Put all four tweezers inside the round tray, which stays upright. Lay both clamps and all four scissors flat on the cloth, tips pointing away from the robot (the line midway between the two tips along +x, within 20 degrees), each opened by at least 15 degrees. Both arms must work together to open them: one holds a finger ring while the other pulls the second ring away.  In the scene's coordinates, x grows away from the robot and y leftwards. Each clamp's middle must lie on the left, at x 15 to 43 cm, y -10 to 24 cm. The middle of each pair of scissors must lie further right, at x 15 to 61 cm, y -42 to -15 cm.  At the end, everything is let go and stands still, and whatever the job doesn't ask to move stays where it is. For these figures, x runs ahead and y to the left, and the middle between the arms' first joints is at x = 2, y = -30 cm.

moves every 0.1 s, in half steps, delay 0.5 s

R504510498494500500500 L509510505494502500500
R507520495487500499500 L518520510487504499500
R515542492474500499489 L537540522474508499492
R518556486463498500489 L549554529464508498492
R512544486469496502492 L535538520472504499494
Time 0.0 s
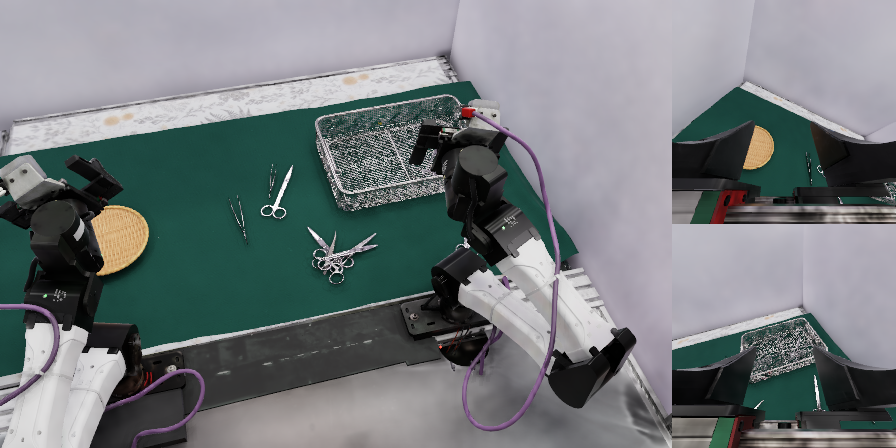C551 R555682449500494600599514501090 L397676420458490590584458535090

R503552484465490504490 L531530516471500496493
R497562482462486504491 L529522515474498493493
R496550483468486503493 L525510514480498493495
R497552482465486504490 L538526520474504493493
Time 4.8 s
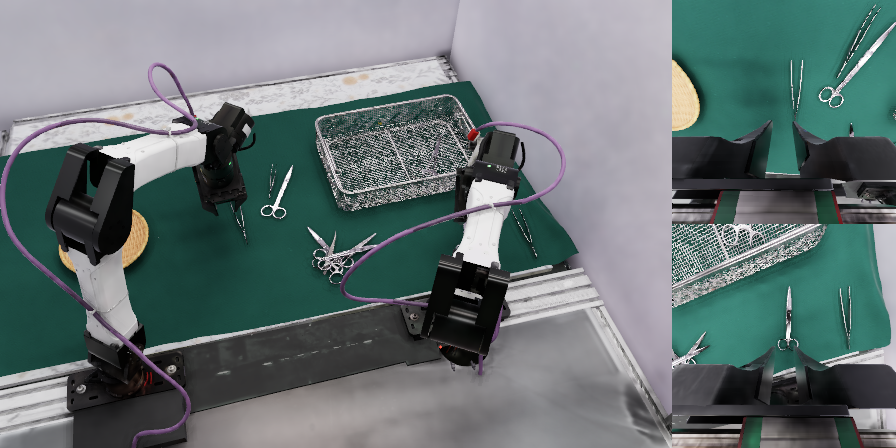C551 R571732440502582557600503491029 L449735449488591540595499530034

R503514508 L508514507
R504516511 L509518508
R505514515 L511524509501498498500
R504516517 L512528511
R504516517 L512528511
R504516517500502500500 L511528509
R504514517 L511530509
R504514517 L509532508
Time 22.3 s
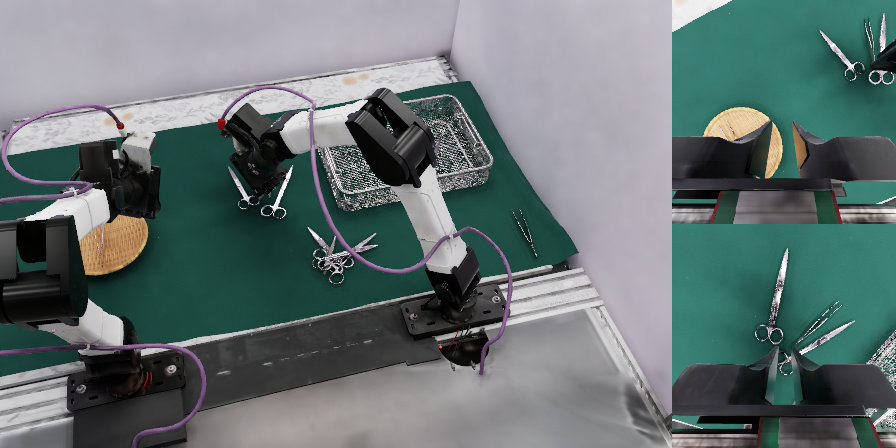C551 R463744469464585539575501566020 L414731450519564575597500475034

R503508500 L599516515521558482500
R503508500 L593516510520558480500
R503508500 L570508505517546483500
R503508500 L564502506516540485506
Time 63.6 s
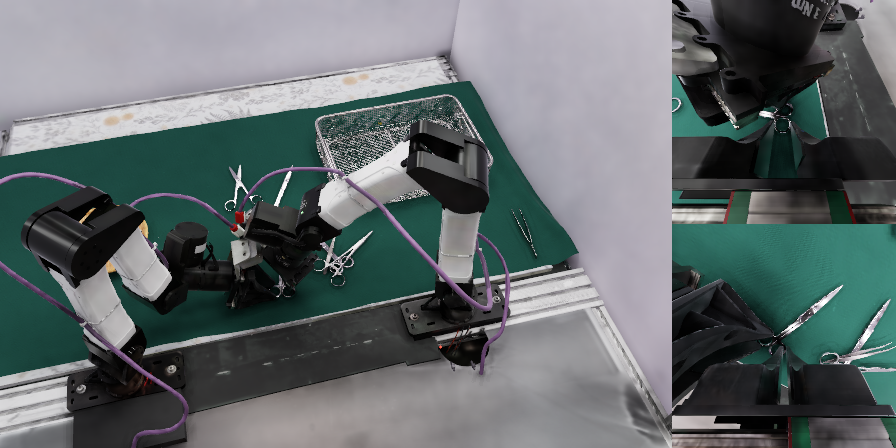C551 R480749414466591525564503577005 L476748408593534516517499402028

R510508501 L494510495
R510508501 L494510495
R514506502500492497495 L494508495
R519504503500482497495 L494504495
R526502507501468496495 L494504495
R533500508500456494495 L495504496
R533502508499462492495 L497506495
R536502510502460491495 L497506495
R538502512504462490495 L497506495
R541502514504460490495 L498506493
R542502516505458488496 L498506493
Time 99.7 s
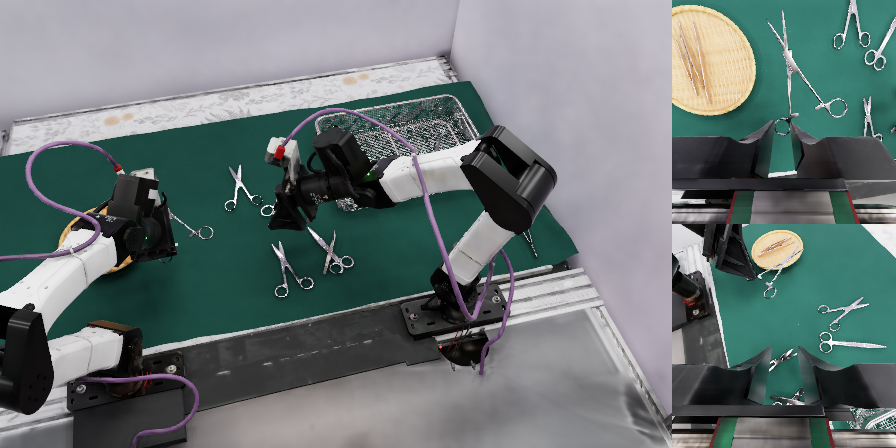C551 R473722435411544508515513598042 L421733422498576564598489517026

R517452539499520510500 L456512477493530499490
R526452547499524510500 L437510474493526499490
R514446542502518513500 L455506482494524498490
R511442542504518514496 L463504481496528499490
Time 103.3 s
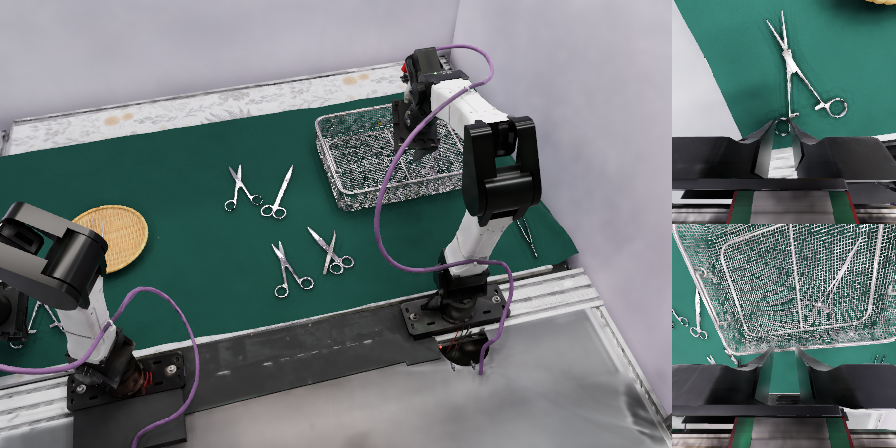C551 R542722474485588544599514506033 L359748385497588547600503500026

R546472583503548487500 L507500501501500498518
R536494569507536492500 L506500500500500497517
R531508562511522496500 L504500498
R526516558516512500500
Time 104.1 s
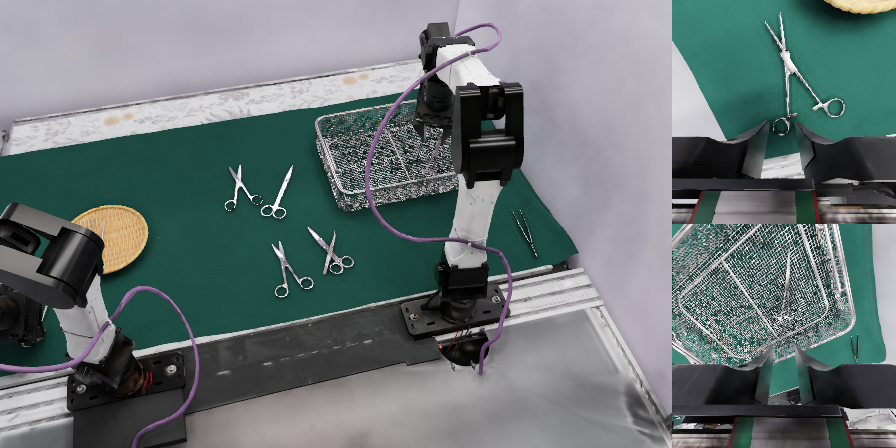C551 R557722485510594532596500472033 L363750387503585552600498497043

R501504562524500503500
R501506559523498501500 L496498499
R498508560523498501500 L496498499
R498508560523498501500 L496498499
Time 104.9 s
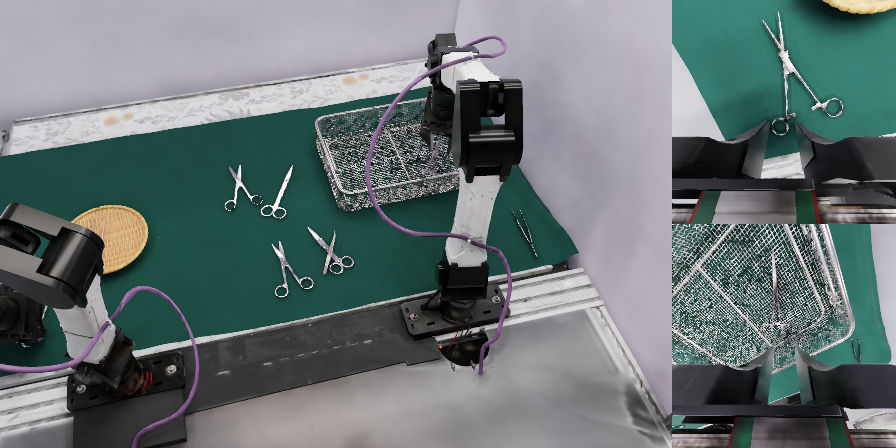C551 R562729486512595530594498467033 L364750387504585552600498497043

R498490557521498503500 L496500499
R499490555521498503500 L496498499
R499488552520498502500 L496498499
R497486546517498502500 L496498499
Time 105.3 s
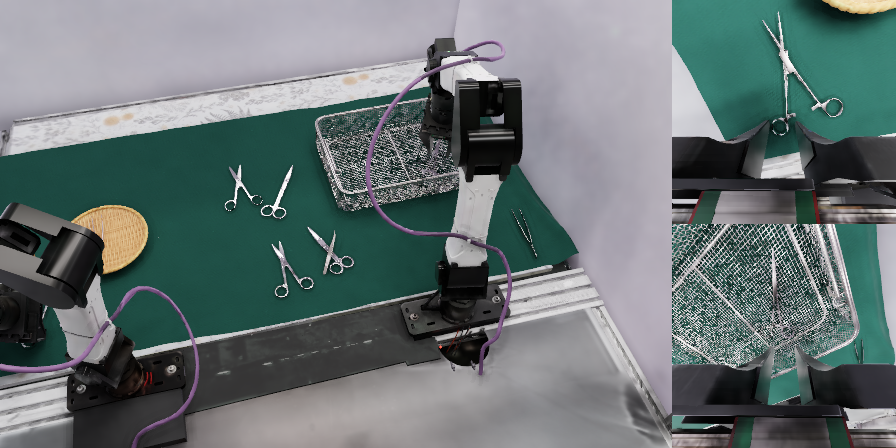C551 R562731486512595530594498467033 L364750387504585552600498497043

R495484539516498503500
R495484530513498501500
R497484521510498501500
R497488513506498502500
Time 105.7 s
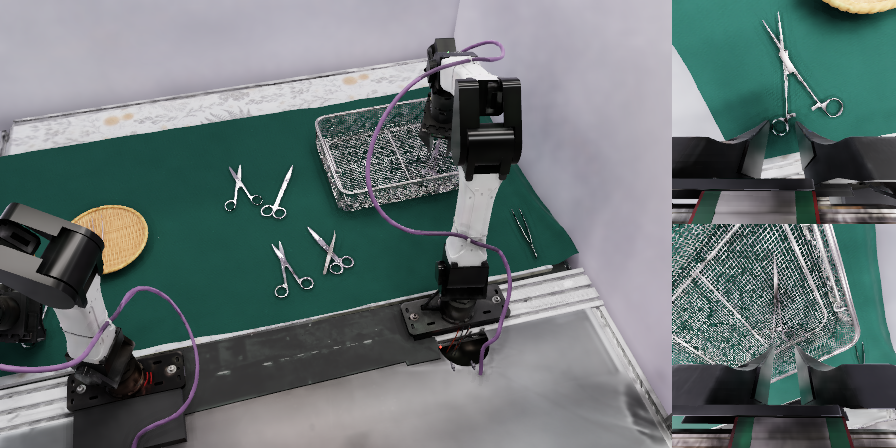C551 R562732488512594532594499467033 L364750387504585552600498497043

R497494503
R497496497
R498498496
R498498496
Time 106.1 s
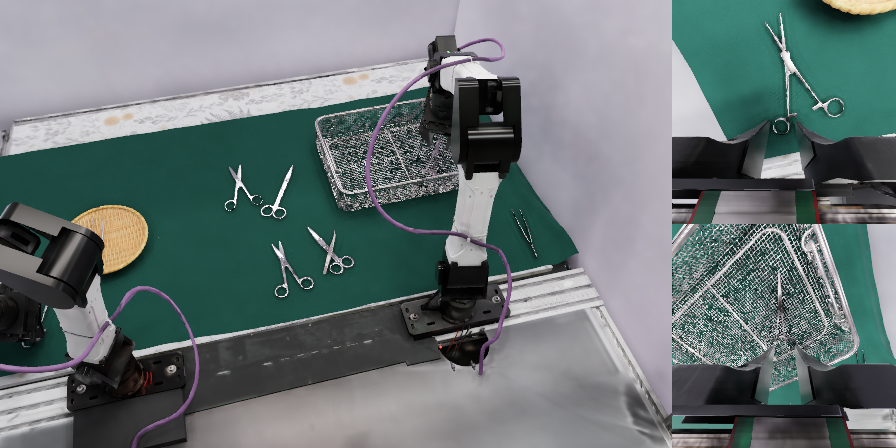C551 R562731492512592538595501468033 L363750387503585552600498497043

R500500494
R500500494
R501498496
R501498496
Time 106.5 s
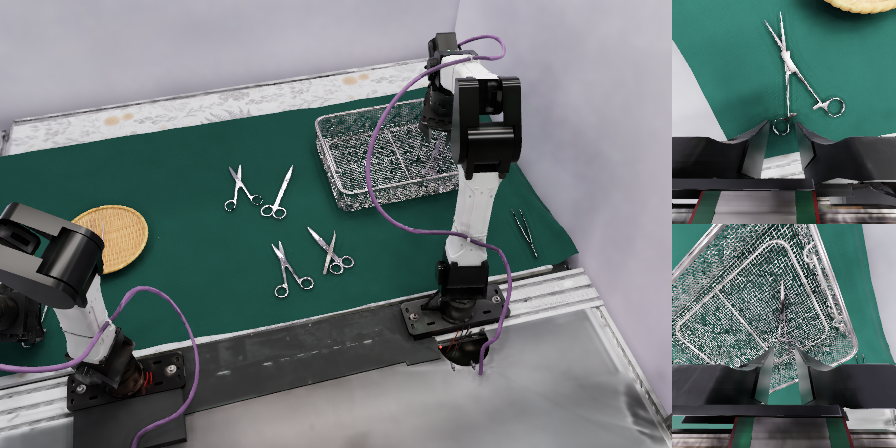C551 R562730494511591540595502468033 L363750387503585552600498497043

R501500496
R498500496
R498500496
R498500496
R498500496
R500498497
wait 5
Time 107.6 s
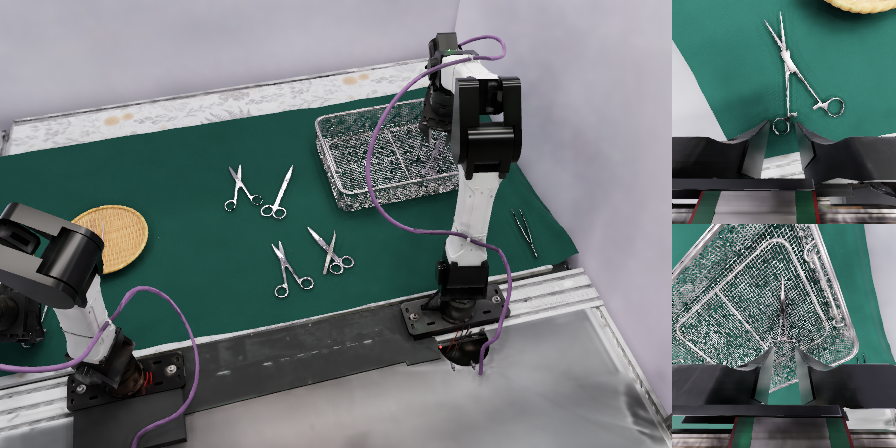C551 R562730494511591539595503468033 L363750387503585552600498497043

R502512510
R503528521501502498500
R505548534
R507566541500504500500
R508576542
R508562536
R508550531
R506544527506504500500
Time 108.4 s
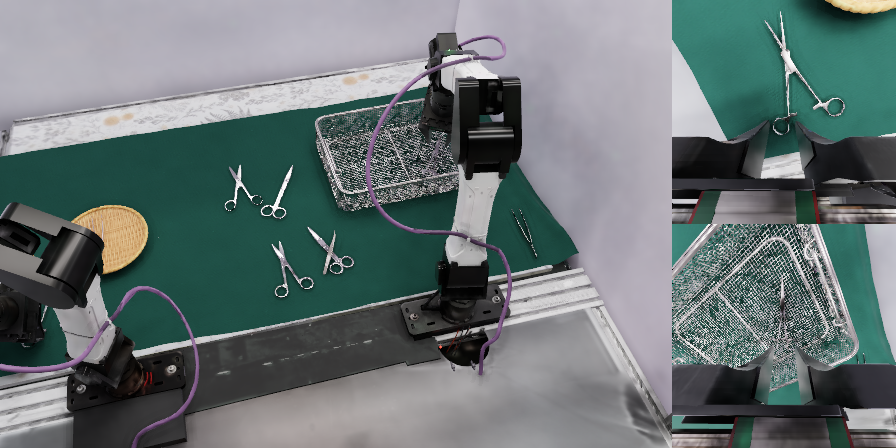C551 R562731494511591539595503468033 L363750387503585552600498497043

R506544521
R507550514
R507550504
R506552500496504499500
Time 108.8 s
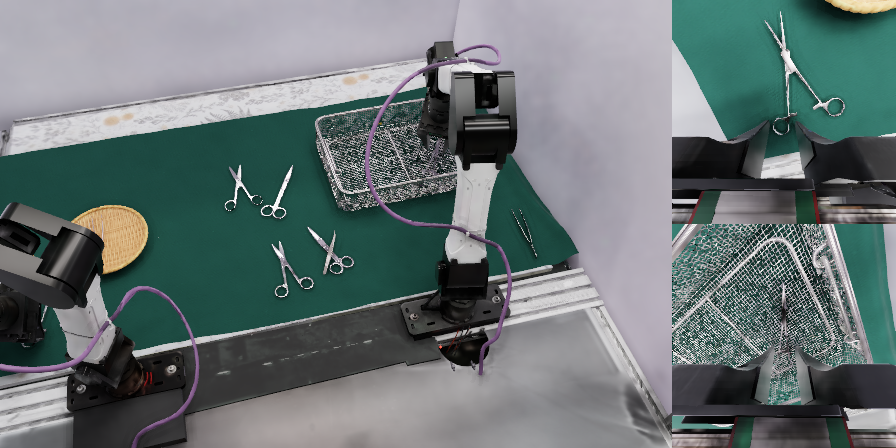C551 R562739497511592537595502468033 L363750387503585552600498497043

R507552498496504499500
R505550497496504499500
R507552495493504499500
R507550495493504499500
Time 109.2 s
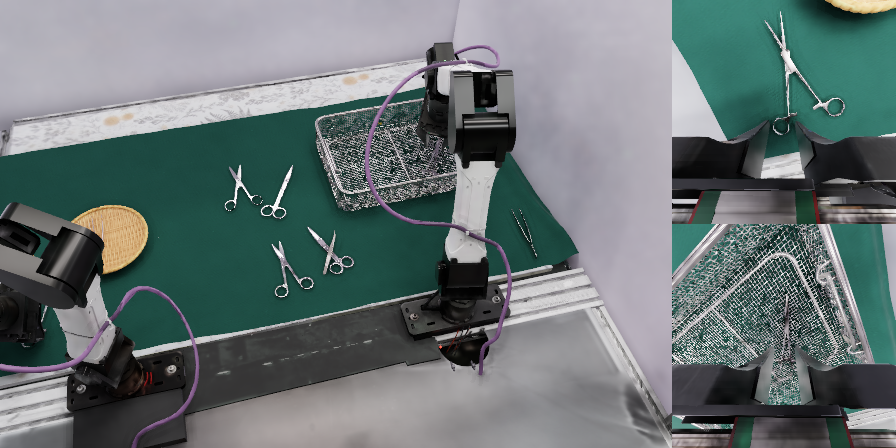C551 R562740501511590541595503468033 L363750387503585552600498497043

R507546495496504499500
R507540495
R507536495
R505532497
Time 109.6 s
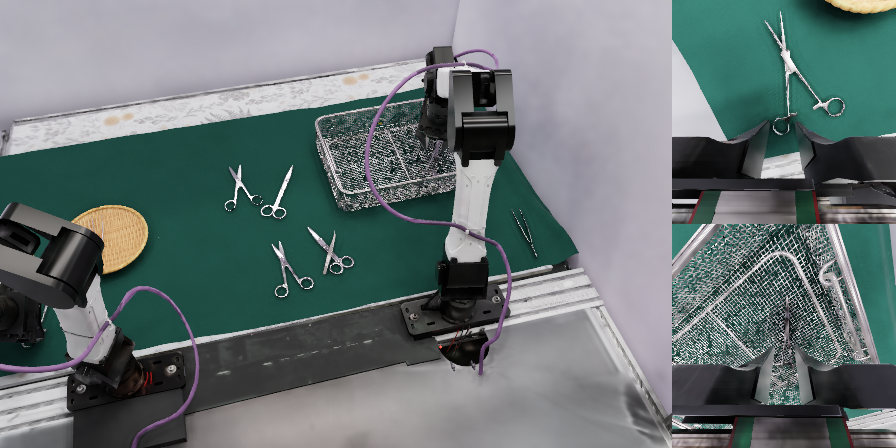C551 R562743501511590541595503468033 L363750387503585552600498497043

R505530497
R505528494496504499500
R505522494
R505510497
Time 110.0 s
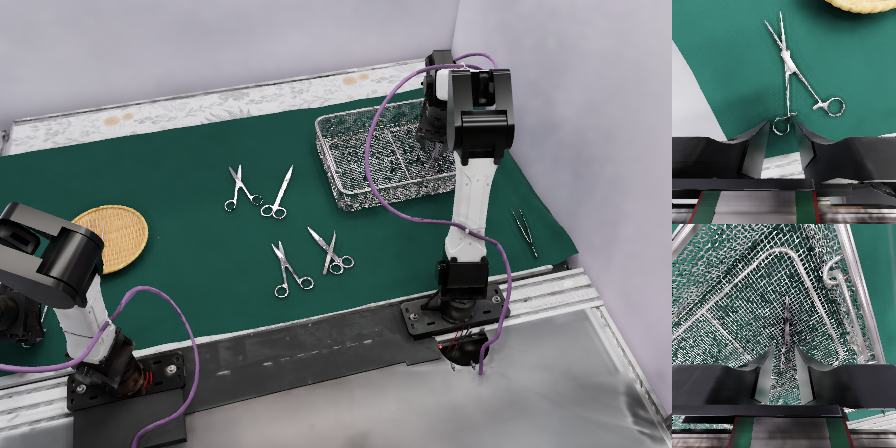C551 R562745501511591541595503468033 L363750387503585552600498497043

R504506498
R504506498
R504506498
R504506498
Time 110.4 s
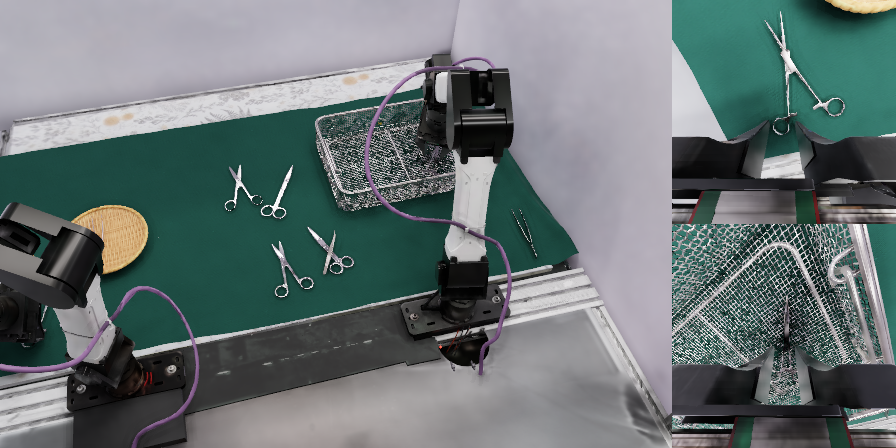C551 R562748501511591540595503468033 L363750387503585552600498497043

R503506497497502500466
R504506495497500500467
R500506497497500500479
R495506496497498500489
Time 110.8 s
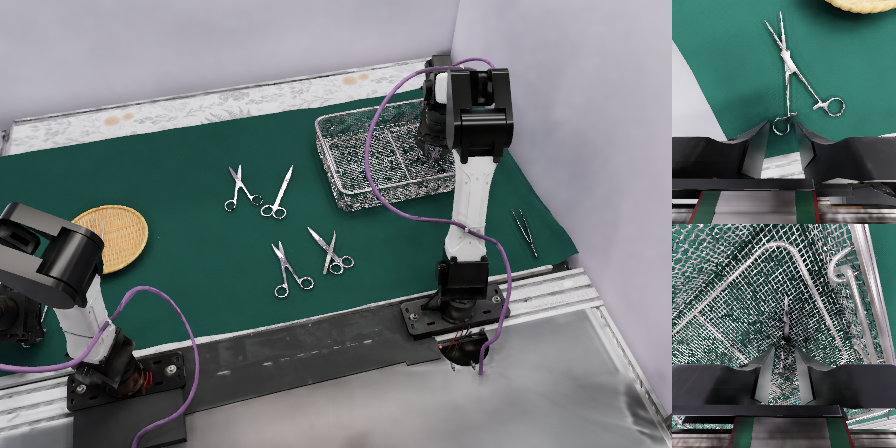C551 R563748501511591540594503467033 L363750387503585552600498497043

R497506495497498500489
R497506495497498500489
R497506495
R497506495
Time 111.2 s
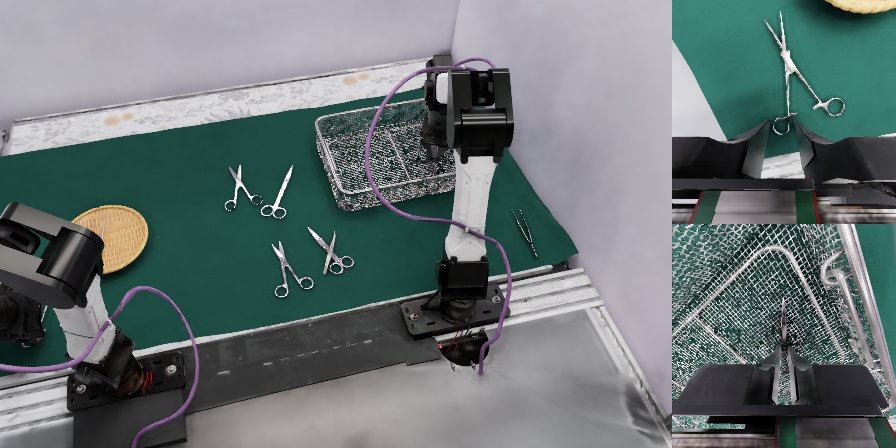C551 R564748501512591540594502466011 L363750387503585552600498497043

R497506495
R497506495
R496484507504498501490 L493488502501500508500
R497464519513498501490 L486474504502500515500
R498432530523498501490 L473446506506500527500
R496402541531498501490 L466422508507500535500
R496402541531498501490 L492422527503498524500
R495404539530498502490 L523436544501496508500
R497412537528498501490 L543462548498494493500
R497422534526498501490 L561484548496488483500
R495428533523498501490 L564494545496480480500
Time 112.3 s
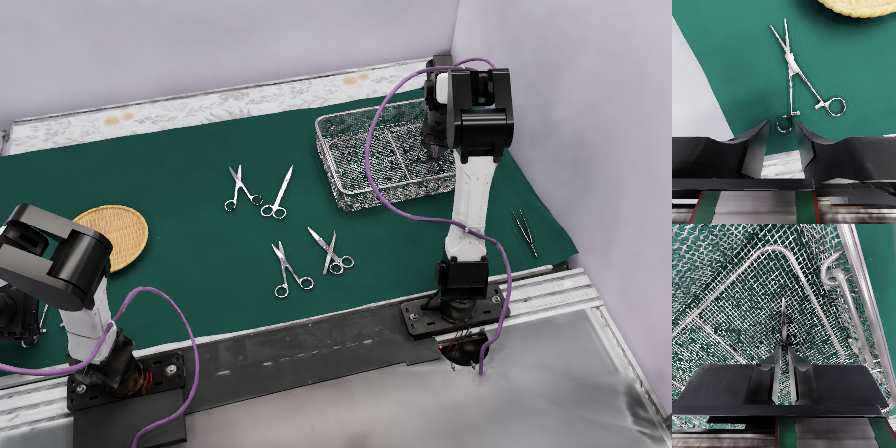C551 R564748501512591540594502466011 L361746387497585553600505497043

R495428533523498501490 L565496547495480482500
R496432531521498500490 L576498538496478483500
R496444529518498500490 L584504523495476482500
R497466519511498502490 L586510514495476482500
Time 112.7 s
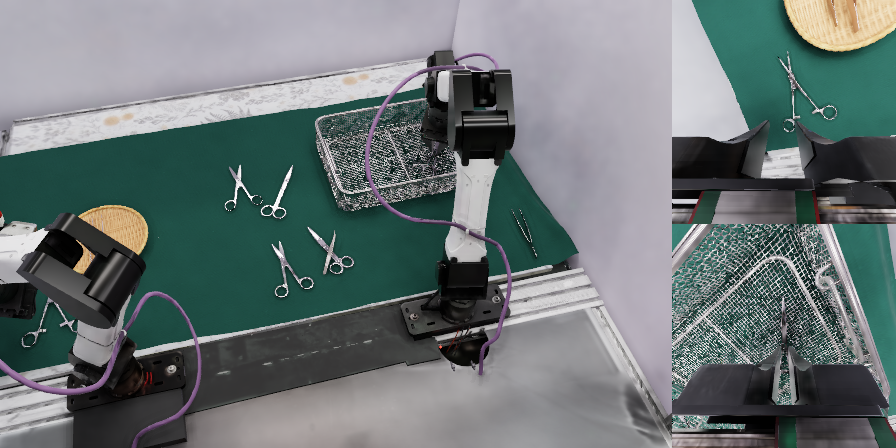C551 R563745502512589543594504466011 L363737394493584554599512495043

R498482506 L592516496495478485500
R497488497 L594518481495478488500
R497484495 L593518473495480490500
R488460487 L587516465495480493500
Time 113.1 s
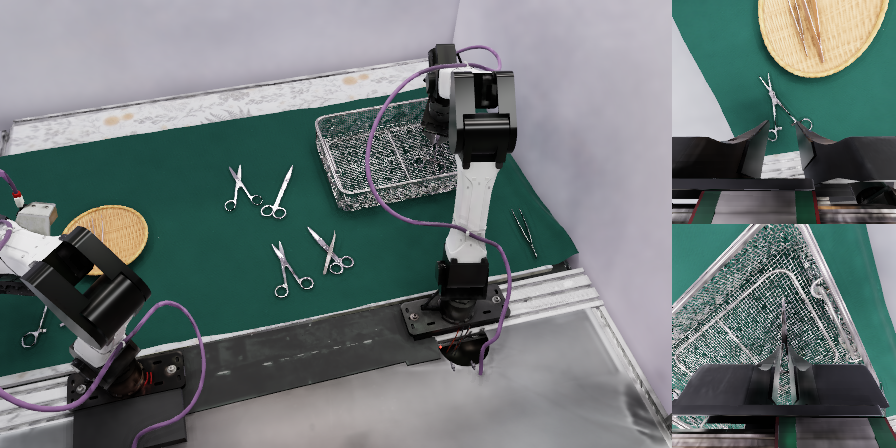C551 R563738504512586549594506466011 L373734402497585553600505497043

R480440474493500499490 L581518459494482492500
R478438470493500499490 L565522456491482492500
R461444460493498499490 L547522462491482492500
R444464445489496498490 L532524467491482495500
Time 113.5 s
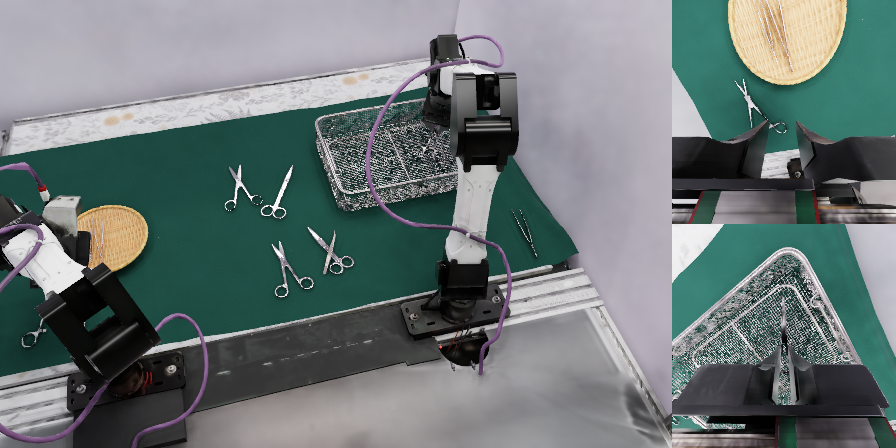C551 R563733507511583554594509467011 L387733403498585552600501501043

R435480435484496497490 L525526471491484495500
R430496431484494497490 L516524479493488496500
R433504433486496495490 L506520487494490498500
R436512433487496494490 L501520493496490499500
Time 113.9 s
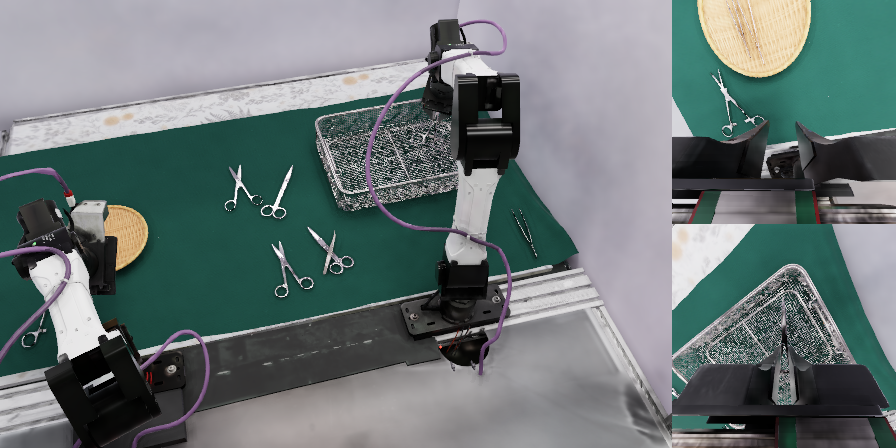C551 R561723508510582556594510468011 L399732400498584554600501503043

R436526428484496494490 L498518496497492500500
R437538423483498493490 L500518497497494500500
R440544423483498493490 L498518499
R441542424484498491490 L500514500
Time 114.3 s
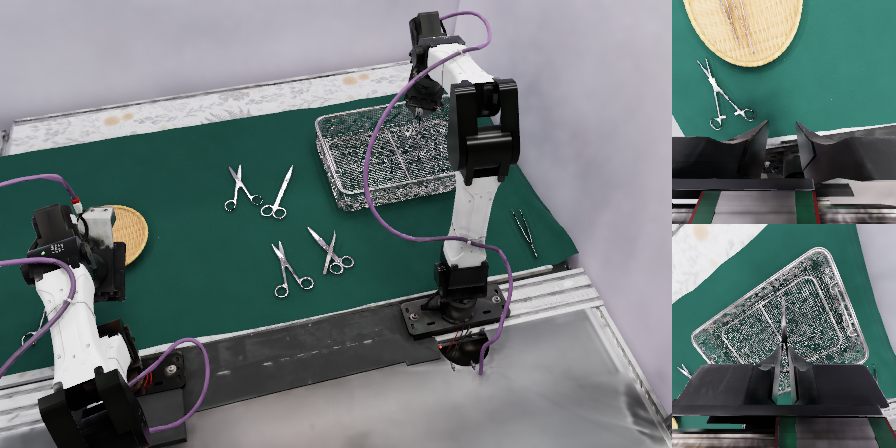C551 R549717501506583556596511475011 L403733397498585552600499506043

R443538426485500490490 L496504505
R443536429485500490490 L496498507
R444536430486500488490 L495496509
R449538428486500488490 L496498507
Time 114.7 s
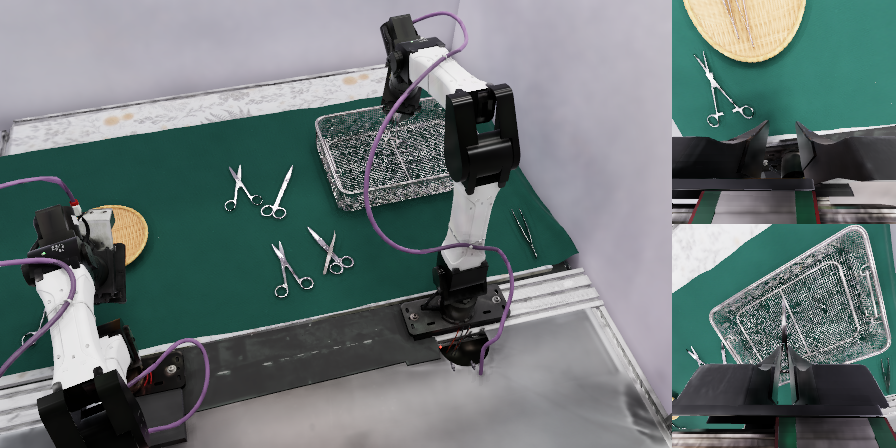C551 R536715495501583556598511481011 L403734395497586550600498509043

R450538430486500488490 L499498504
R450538430488500487490
R450540432488500487490
R450540435489500485490
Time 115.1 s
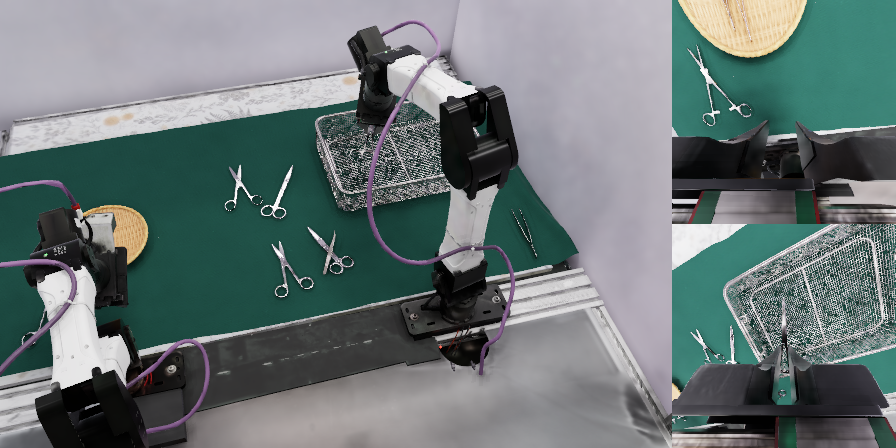C551 R522716487498584554599511487011 L403735395496587549599498510043

R449540439489502485490
R448540444488502484490
R446542447489502482490
R444542448489500482490
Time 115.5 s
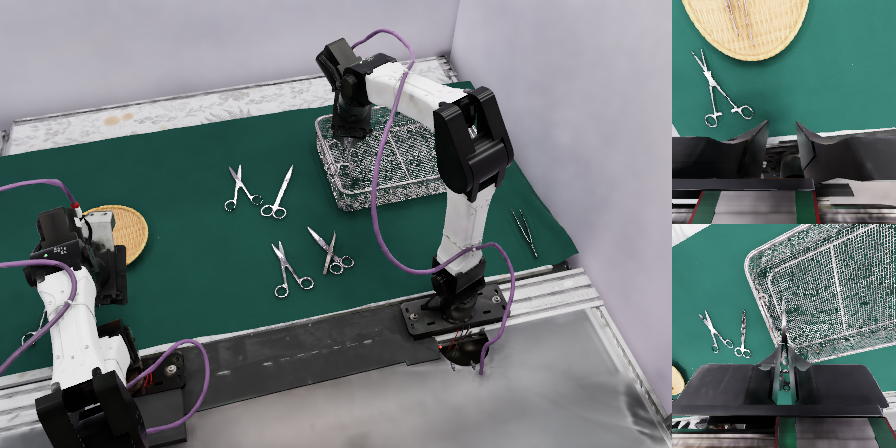C551 R510717478494585552599512493011 L403735396496586551599499511043

R447544445490500481490
R450542448492500482490
R450542448493500481490
R450542448493500481490
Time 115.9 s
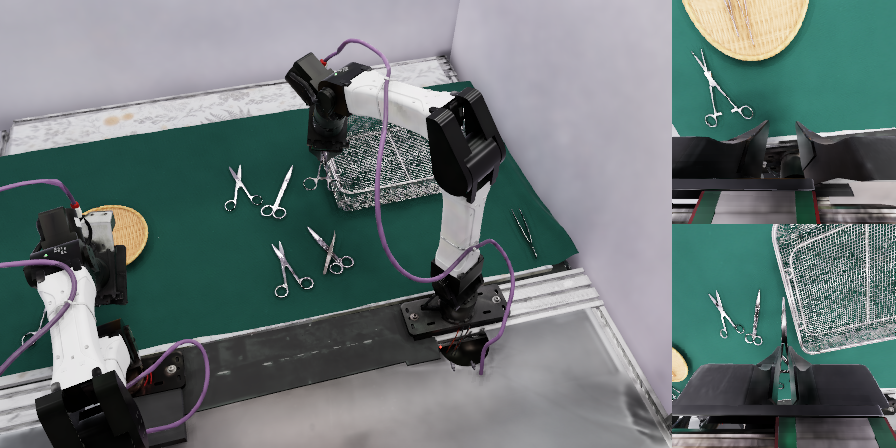C551 R497718469491586550599512498011 L403735396496586551599499511043

R450542451494498479490
R450544451494498479490
R453544451496498478490
R453544451496498478490
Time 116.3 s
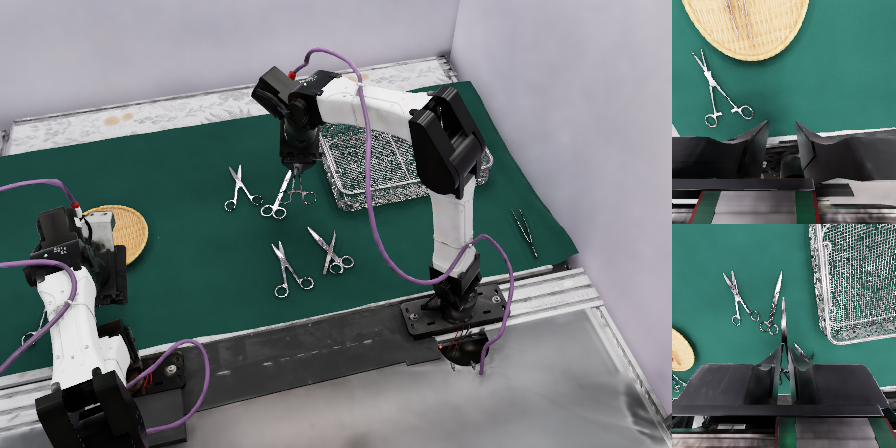C551 R484719461488587548599512503011 L403735396496586551599499511043

R453546451496498478490
R454546452496498478490
R456548453497498476490
R457550452497496476490
